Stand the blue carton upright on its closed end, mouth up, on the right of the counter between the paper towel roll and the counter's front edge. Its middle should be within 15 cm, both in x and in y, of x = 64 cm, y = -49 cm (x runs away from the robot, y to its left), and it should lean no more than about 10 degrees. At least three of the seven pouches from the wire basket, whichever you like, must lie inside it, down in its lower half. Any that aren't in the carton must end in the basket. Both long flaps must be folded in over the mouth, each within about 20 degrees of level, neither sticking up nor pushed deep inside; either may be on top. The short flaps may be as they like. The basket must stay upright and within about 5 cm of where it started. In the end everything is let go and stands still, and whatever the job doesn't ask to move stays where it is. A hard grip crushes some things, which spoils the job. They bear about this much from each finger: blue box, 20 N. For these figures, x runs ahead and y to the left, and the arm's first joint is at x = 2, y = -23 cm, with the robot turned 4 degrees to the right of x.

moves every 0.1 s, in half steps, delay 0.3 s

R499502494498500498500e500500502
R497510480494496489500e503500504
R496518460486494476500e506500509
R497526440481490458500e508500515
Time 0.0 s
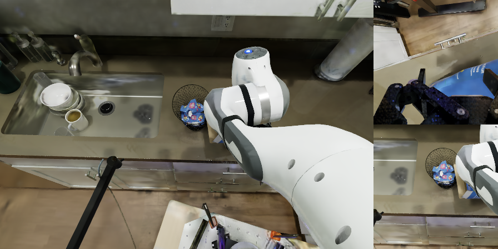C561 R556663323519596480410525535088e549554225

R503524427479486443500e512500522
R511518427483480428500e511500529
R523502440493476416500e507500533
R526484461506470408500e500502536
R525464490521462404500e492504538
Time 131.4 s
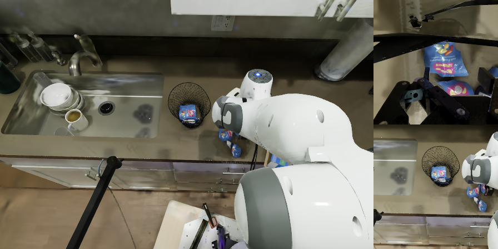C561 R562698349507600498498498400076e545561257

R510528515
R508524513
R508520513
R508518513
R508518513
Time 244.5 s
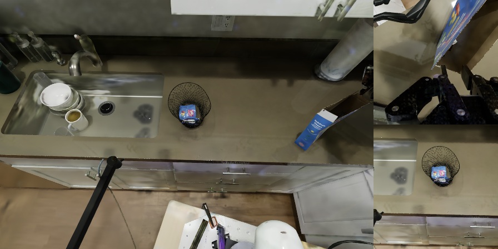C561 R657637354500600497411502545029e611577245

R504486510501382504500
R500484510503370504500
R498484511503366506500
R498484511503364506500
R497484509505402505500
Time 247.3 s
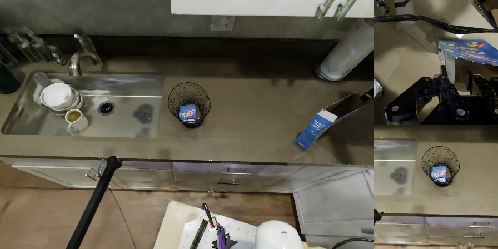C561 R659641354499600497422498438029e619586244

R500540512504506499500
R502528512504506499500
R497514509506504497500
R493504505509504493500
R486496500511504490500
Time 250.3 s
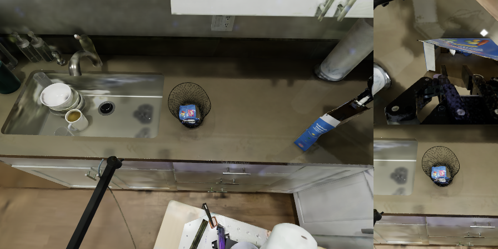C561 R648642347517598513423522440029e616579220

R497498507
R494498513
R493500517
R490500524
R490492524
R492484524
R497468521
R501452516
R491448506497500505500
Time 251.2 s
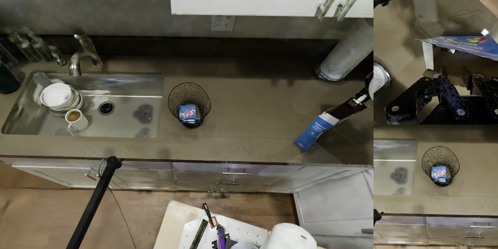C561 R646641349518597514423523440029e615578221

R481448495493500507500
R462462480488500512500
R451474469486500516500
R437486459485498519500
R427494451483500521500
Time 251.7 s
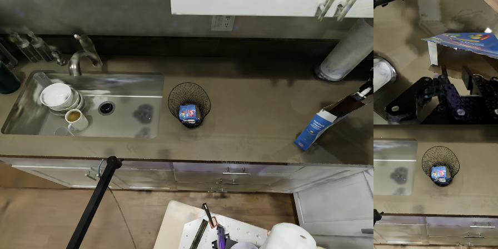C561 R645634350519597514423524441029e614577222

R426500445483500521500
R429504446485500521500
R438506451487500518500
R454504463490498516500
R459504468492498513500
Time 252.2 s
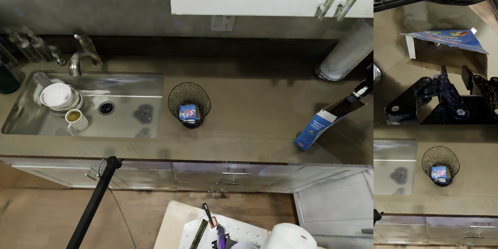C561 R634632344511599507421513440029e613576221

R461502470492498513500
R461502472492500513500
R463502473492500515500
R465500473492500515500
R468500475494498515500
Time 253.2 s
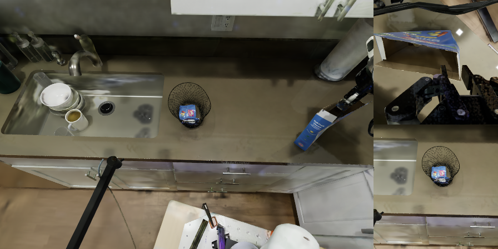C561 R625633338505600501421505439029e612575218

R481498485496500511500
R482498487496498511500
R482498487498498511500
R486496490497498509500
R491496495499498506500
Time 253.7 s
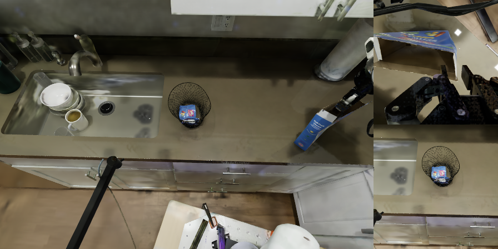C561 R624634337504600501421504439029e612575218

R496498499
hold
hold
R501498504
R501498504
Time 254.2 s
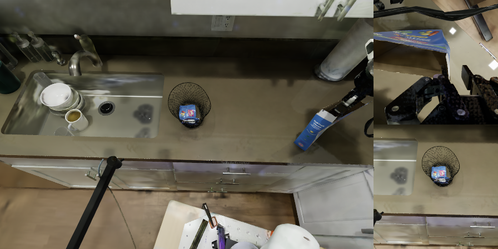C561 R622634336500600500421500439029e613577217

R501498504
R503498504
R502498502
R504498501
R504500501
hold
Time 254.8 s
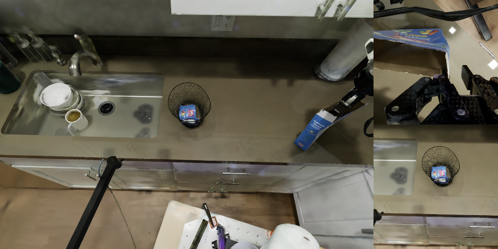C561 R622633336500600500421500438029e614577217

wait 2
R502522500
R502544498
R500560498
R500568500
R499554506
R500548510506500499500
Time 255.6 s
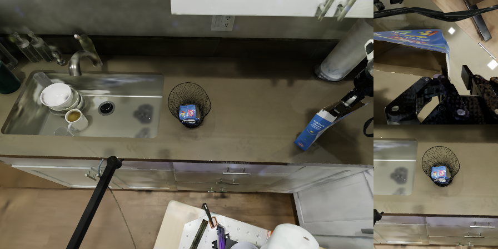C561 R622636335499600498421498439029e614577217

R498544512508500499500
R500542512508500499500
R498536512508500499500
R496532513508502499500
R496532513508502499500
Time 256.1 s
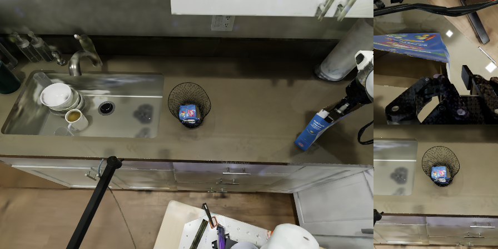C561 R622643334499600496421497438029e614578217

R496532513510502498500
R496534513510502498500
R496534513508502499500
R496530511508502501500
R496524511508502501500
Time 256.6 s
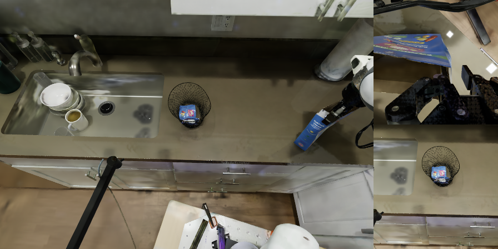C561 R623647334500600496422497438029e615579217

R494518513508502501500
R494516513510502498500
R494514513510502498500
R495514509508502499500
R496508503
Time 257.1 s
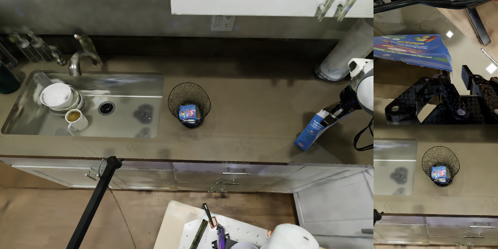C561 R623649334500600496422497438029e616579217

hold
hold
R503498495
R503496495
R502496498
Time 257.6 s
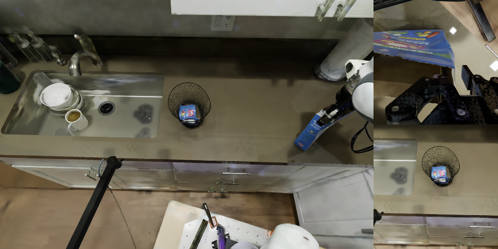C561 R622651336500600500421500439029e617581216

R500496498
R500496498
hold
hold
hold
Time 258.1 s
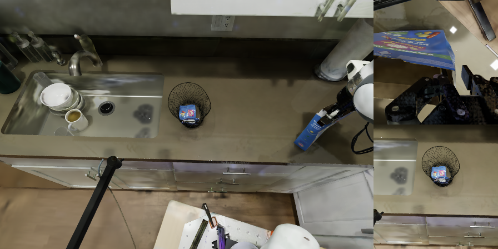C561 R622651336500600500421500439029e617581216

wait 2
R493500493499500496500
R486500486503500493500
R474502478505500491500
R470504474508500489500
R475506480507500491500
R475508482507500493500
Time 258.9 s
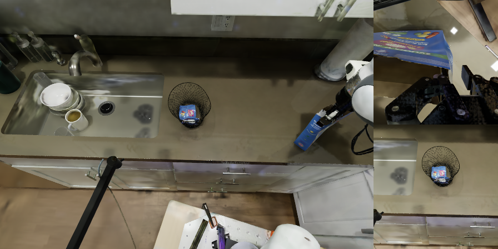C561 R621651335501600501421502438029e616581214

R477508485507502495500
R478508487508502497500
R478508487508500497500
R478508487508500499500
R478508487506500499500
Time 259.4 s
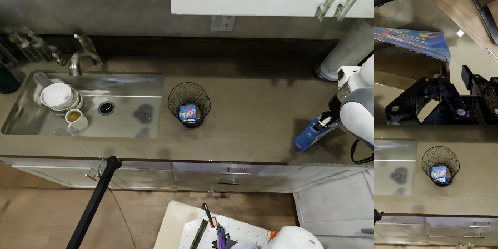C561 R617651331509600504422510439029e614579208

R476510488506500499500
R478510487506500501500
R482510491
R487508494
R489508496
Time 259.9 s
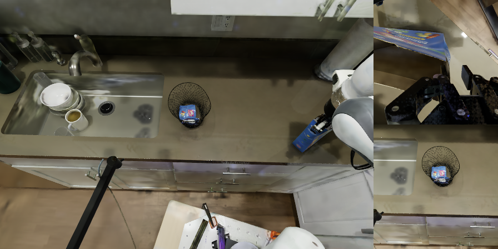C561 R614651329513599507422514439029e612579205

R489508498
R489508498
R491508497
R493508497
R495508497
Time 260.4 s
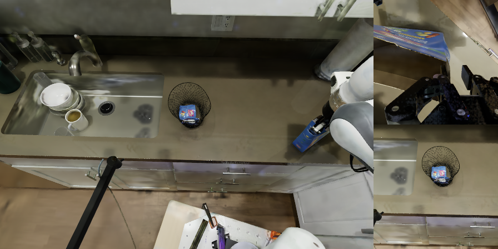C561 R613651329513599508422515439029e613580203

R497508496
R498506498
R500506498
R500506498
R500506498
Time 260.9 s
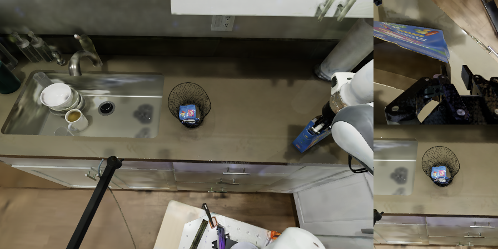C561 R612651328511599510422515439029e614582202

R500506498
R500506498
R500506498
R500506498
R500506498
R491504493501500494500
R482502491502500489500
R471506484505502483500
R466510479509502480500
R465512473511500478500
R465514471513500478500
R467516473511500478500
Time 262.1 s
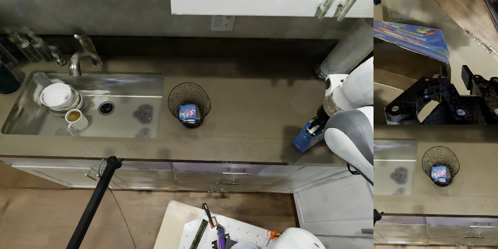C561 R609652328517598512423521440029e612581200

R472514476511500480500
R478512479508502485500
R490508485504502489500
R496506488503502491500
R498506490503502491500
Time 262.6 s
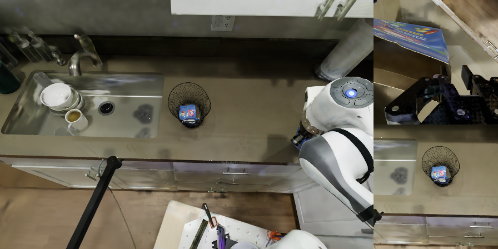C561 R602655324529594519427534441029e609581195

R496506490505502491500
R496506488504500489500
R496508488504500489500
R501504492503502491500
R505502493
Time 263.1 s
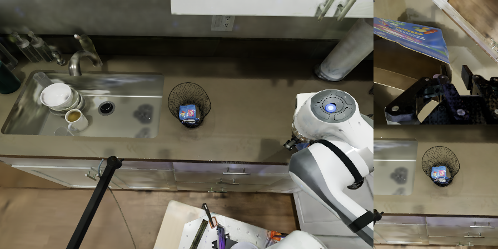C561 R599656322534591522429540443029e608581192

R510498496
R512496498
R512496500
R512496500
R512496500
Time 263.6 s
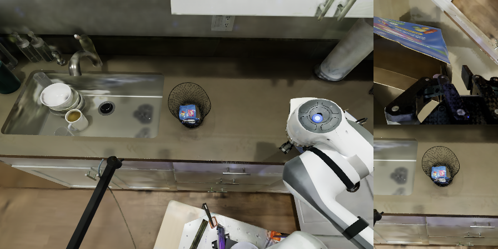C561 R597658321537590524430544444029e607581191

R510498500
R506498501
R504498501
R503498504
hold
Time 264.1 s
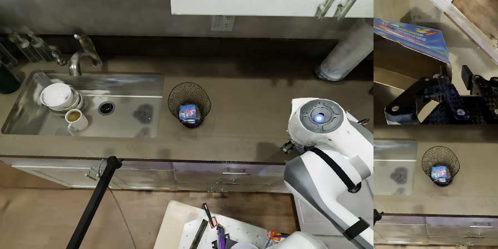C561 R598657321538590524430544445029e607581190

hold
hold
R501496504
R499494504
R497494505
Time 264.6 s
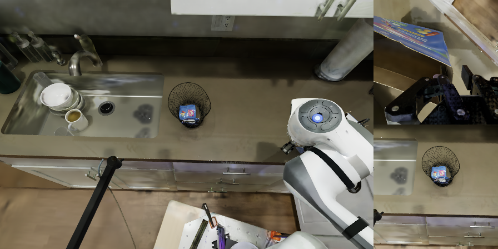C561 R599658320539589523430545444029e606580191

R497494505
R496496503
R496498501
R496498499
R496500499
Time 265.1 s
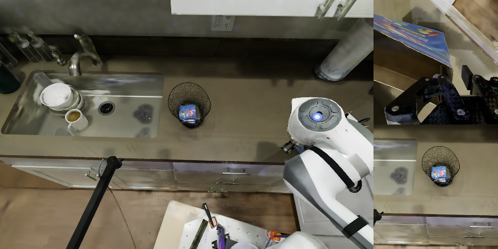C561 R599657321539589523430545444029e606579191

R496500499
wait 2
R491504495502498498500
R487510492505498493500
R477518485508498487500
R471524482511500482500
